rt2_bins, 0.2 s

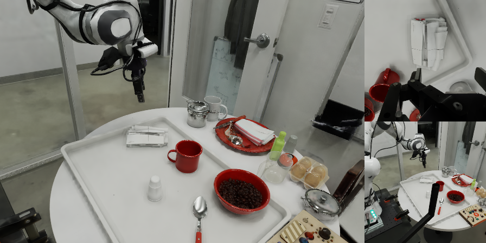R 658 309 191, 17 -6 -98, 62 79 6, 84. Camera 179 -327 576, 64 57 -52, 70 -71 9

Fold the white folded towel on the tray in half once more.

0 128 128 128 128 128 128 1
